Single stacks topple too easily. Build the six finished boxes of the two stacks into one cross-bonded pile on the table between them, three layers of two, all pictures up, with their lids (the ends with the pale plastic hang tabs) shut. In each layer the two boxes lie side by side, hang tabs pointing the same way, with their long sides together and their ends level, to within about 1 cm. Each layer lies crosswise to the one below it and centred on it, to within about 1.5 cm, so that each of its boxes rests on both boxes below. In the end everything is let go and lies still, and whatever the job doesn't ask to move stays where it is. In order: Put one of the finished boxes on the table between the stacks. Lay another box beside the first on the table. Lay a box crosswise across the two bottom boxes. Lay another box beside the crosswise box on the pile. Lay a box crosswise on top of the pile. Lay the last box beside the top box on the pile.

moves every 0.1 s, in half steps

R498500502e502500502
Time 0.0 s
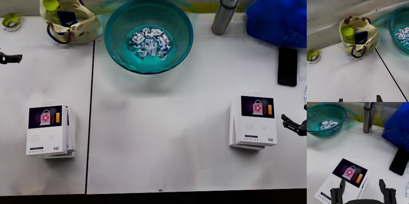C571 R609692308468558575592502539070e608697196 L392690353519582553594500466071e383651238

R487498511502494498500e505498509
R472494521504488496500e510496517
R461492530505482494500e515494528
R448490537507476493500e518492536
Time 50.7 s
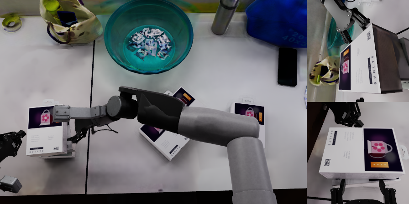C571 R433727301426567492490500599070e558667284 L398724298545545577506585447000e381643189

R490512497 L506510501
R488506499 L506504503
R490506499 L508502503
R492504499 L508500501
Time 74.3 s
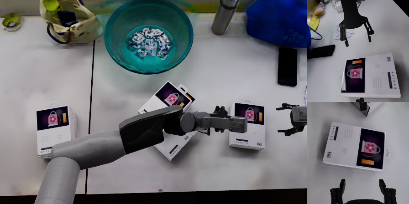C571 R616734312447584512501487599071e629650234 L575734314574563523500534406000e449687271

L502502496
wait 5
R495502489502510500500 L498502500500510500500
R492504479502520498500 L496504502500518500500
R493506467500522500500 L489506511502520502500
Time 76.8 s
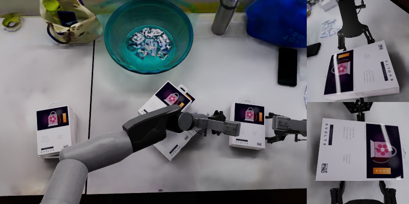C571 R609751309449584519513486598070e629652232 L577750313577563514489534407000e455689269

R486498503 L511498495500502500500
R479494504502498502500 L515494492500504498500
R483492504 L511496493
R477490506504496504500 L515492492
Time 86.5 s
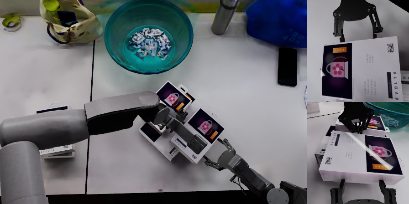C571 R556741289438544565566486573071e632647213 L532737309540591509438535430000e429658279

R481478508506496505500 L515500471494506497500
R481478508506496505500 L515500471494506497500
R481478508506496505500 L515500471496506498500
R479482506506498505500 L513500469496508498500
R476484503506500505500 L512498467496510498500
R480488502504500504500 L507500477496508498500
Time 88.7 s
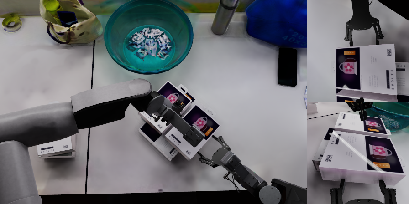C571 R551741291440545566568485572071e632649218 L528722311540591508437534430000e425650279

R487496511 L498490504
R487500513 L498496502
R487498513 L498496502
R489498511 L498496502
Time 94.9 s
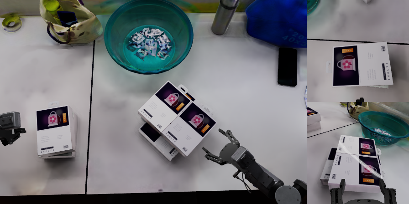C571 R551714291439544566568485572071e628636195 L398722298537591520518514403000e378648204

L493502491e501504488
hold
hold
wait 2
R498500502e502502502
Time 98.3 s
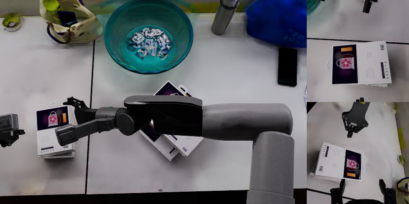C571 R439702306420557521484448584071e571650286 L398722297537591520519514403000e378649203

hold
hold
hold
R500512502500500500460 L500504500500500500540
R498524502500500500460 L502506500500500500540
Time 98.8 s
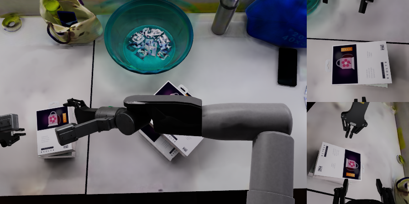C571 R438703307420557521484447583048e570650286 L398722297537591520519514403018e378649203

R498532500500500500460 L502508500498500500540
R498534498500500500462 L502508502498500500540
R500534498500500500473 L500508502500498500529
R500534498500500500490 L500508502500498500516
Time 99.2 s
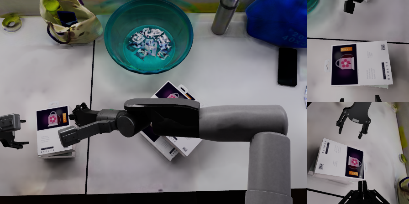C571 R438709307420557521484447583000e570653286 L398724297537591520519514403067e378648203

R498524500 L500506500
R498524500 L502506500
R498526500 L500508502
R500532498 L502508502
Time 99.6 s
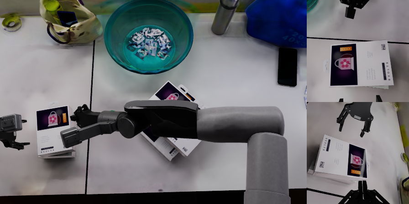C571 R438713307420557522485447583000e569655286 L398725297537591520519514403069e378648204

R498532498 L500508502
R498532500 L500508502
R498534500 L500508500
R500524498 L500506500
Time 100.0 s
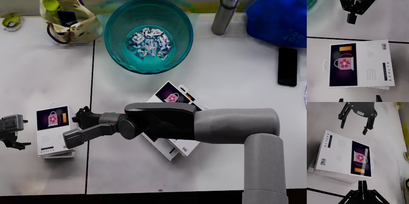C571 R438720307420557522484447583000e568658285 L399727297537591520519514403069e378648204

R500524498 L502506502
R498526500 L502508502
R498534500 L500508502
R498534498 L500508500
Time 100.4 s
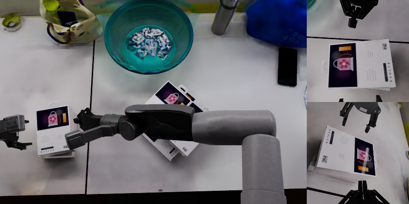C571 R438725308420557522485447583000e567661285 L399728298537591520519514403069e378648205

R498532498 L500508502
R498532498 L502508502
R498524498 L500506502
R498524498 L502514500
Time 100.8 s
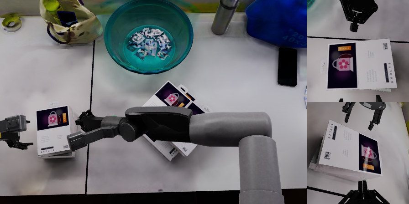C571 R437730308420557522484447583000e565664285 L399730298537591520519514403069e378648206

R496526498 L504524500
R496532496 L508530501
R496532496 L506530501
R494530495 L510528501
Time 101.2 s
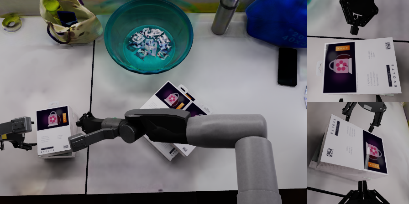C571 R437735308420557522484447583000e564666284 L400735298537591520519514403069e378647208

R494530497 L512526501
R494520495 L508516499
R496512496 L508508499
R494506495e501516494 L510504503
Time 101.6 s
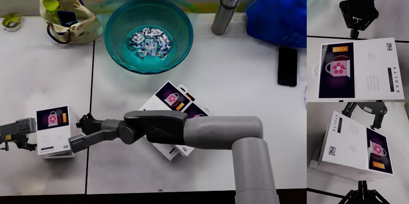C571 R436739307421557522484446583000e562668283 L402738299537591520519514403069e378647209

R494504497e501516494 L512504503
R494502497 L510502501
R490498495500498502500 L516498502500500498500
R483494488 L520496502500502496500
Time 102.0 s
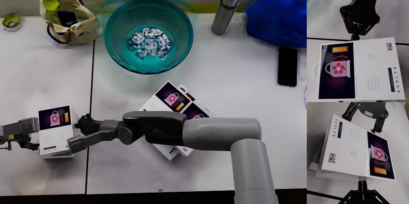C571 R434739307420556521484446583000e561670283 L404739299537590520519514403069e378647210

R487494491 L514496501
R485492486498496504500 L518496502
R480488482497496506500 L526494503501504494500
R480488482497496506500 L526492503501504494500
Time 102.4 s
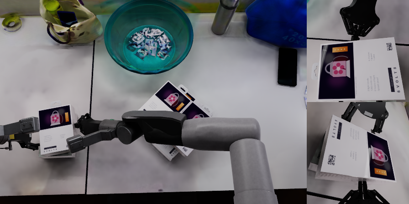C571 R434739307420557521484447583000e561670283 L404739299537590520520514403069e378647210

R482478480498496504500 L524484503501506494500
R482470480500496504500 L524474503500506496500
R482444480499496506500e508494501 L524452503502504496500
R482422484499496506500e514486503 L524432505502504496500
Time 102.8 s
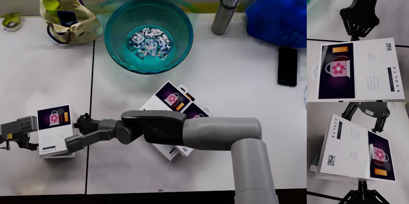C571 R434735307421558521484448584000e562669283 L405734298537591519520512403070e378647208

R481438486499496506500 L521450508503504494500
R481464486501494508500 L521476508505504494500
R484480480499494506500 L524490503502504496500
R484482480499496506500 L524490503502504496500
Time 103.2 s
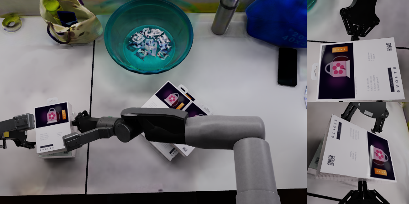C571 R434731307421557521484447583000e563668283 L404730299537591520520513403070e378648207

R484482480499496506500 L524490503500506496500
R482482480499494506500 L522490502501506494500
R482484480499494506500 L524490503503506494500
R482482482499496506500 L524490503502504496500
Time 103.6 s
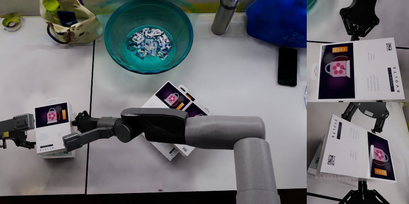C571 R434731307421557521484447583000e563668283 L404730299537590520520514403070e378648207

R482482482499496506500 L524490503
R484484480499496506500 L524490503500504496500
R482484480499494506500 L524490503501506494500
R484484480498494504500 L524490503501506494500
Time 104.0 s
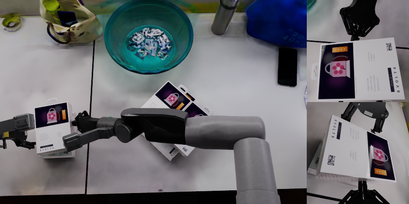C571 R434731307421557521484447583000e563668283 L405730299537591520520513403070e378648207

R484484482500496504500 L524490505503504494500
R482482482499496506500 L522490504502504496500
R482482480499494506500 L522492502500504496500
R482482478499494506500 L522492500500504496500
R482482480499494506500 L522490502500504496500
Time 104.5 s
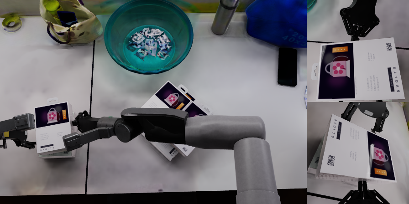C571 R434731307421557521484447583000e563668283 L405730299538591520520513403070e378648207

R482482480499494506500 L522490502502506496500
R482482480499496506500 L522490502502506496500
R482482482499496506500 L522490504502504496500
R482482482499496506500 L522490502500504496500
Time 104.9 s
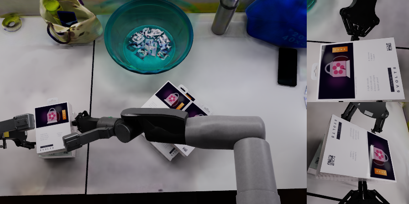C571 R434731307421557521484447583000e563668283 L405730299537591520520513403070e378648207

R482484482499494506500 L522490502500504496500
R482484482499494506500 L522490504503504494500
R484484482499496506500 L524490505503506494500
R482484480499496506500 L524490503501506494500
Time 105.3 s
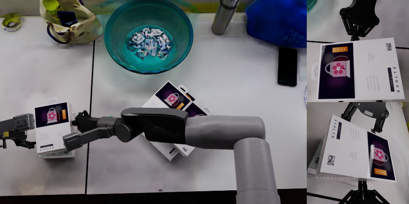C571 R434731307421557521484447583000e563668283 L404730299538590520520514403070e378648207

R482484480500496504500 L522492502500504496500
R484482480500494504500 L524492503500504496500
R482482480499494506500 L522492502500504496500
R482482480499494506500 L522492502502504496500
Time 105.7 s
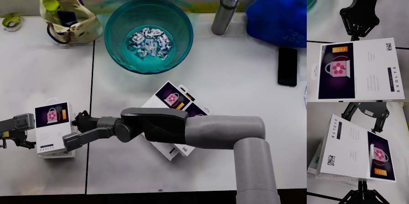C571 R434731307421557521484447583000e563668283 L405730299537591520520513403070e378648207

R482482480499496506500 L522492502502504496500
R482482480499496506500 L522490502500504496500
R482484478499494506500 L522492500500506496500
R482484480497494506500 L524490503503506494500
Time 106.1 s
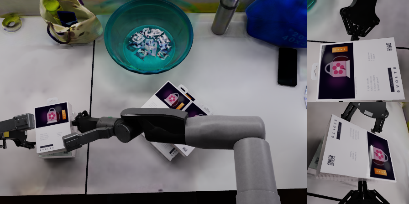C571 R434731307421557521484447583000e563668283 L405730299537591520520513403070e378648207

R484484480497494506500 L524490503503506494500
R482482480499496506500 L522492502500504496500
R482482480499496506500 L522492502
R482482480499496506500 L522492502500504496500
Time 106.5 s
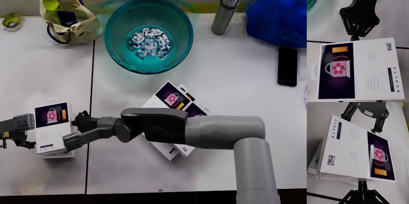C571 R434731307421557521484447583000e563668283 L405730299537591520520513403070e378648207

R482484480499494506500 L522490502501504494500
R482484480499494506500 L522490502501504494500
R482484480499496506500 L522490502502504496500
R484484480499496506500 L524492503502506496500
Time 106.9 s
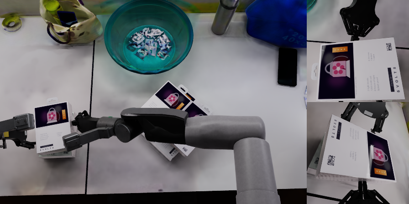C571 R434731307421557522484447583000e563668283 L404730299537591520520513403070e378648207

R484484480499494506500 L524492503500506496500
R484484480498494504500 L524490503500506496500
R482484480499494506500 L522490502501504494500
R482482482499496506500 L522490504503504494500
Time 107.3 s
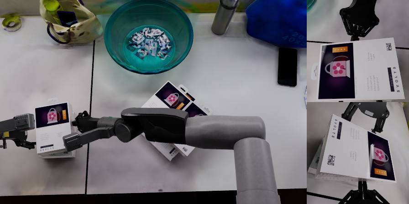C571 R434731307421557521484447583000e563668283 L405730299538591520520513403070e378648207

R482482482499496506500 L522490504502504496500
R482482480499496506500 L522492502502504496500
R482482480499496506500 L522492502500504496500
R482484480499494506500 L522492502500504496500
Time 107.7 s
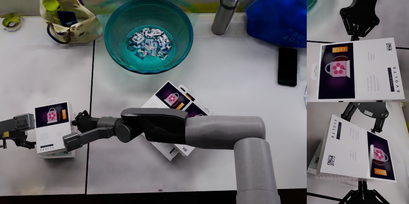C571 R434731307421557522484447583000e563668283 L405730299537591520520514403070e378648207

R482484480497494506500 L522492502500504496500
R500472484500494504500 L538478504501504494500
R517458488500494504500 L553466508501504494500
R537444496500494504500 L573450514502502496500
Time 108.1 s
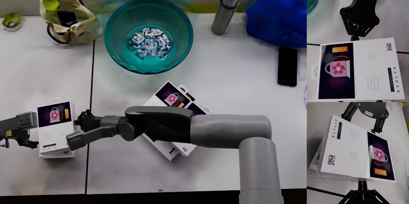C571 R438728308421557520483447583000e568665284 L409728299538591519521512403070e378648207

R546436499500494504500 L583442515
R552434500500494502500 L587436515505502494500
R552432500502492502500 L587438513505502494500
R552434500502492502500 L585438513504502496500
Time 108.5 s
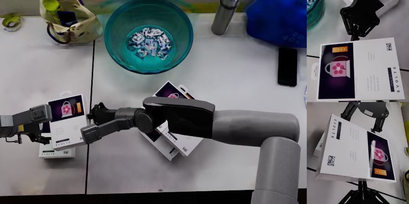C571 R450719310421559519481447583000e579659283 L421719301538590521523512404070e378647208

R552434500502492502500 L585438513502502496500
R552434500502492502500 L583438513502500496500
R550434499502492502500 L581438513
R551436497500492502500 L581440513504500498500
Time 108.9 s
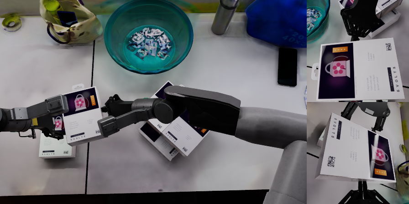C571 R463710313422560518478447582000e591651279 L434709303538590521526512404070e378645213

R552436500500492502500 L581440513504498498500
R537452494502490502500 L565456509
R521470490502492502500 L548474507504502496500
R513482487502492500500 L542484502502500496500
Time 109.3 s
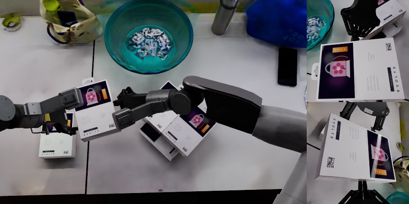C571 R474702317423561517476447581000e599646275 L446702305538589524530513405070e378643219

R513486487500490500500 L542486502
R514486485500490502500 L540486502502500498500
R507486487500492502500 L536486502
R508492485500492500500 L536492502504500498500
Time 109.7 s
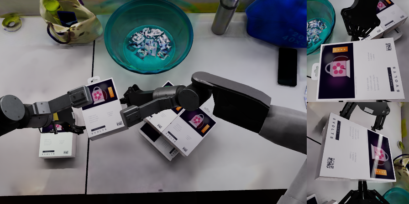C571 R479701318424562516473447581000e602645273 L451701306537589525533513406070e379642223

R509498487502490500500 L538496504504498496500
R512500485500490500500 L540498502
R512500485500490500500 L540496504502500496500
R511500487500490500500 L540496504502498498500
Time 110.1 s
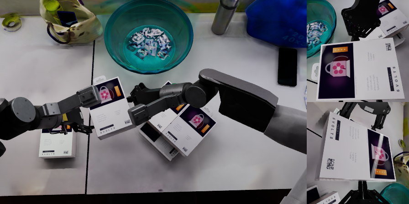C571 R484702319424564515471447579000e604644271 L456702306538589527536513407070e379641225

R508500485500490502500 L536496504502498498500
R508500485500490502500 L538496506504498496500
R510502485500490500500 L540496506504498496500
R510502485500488500500 L540496506504498496500
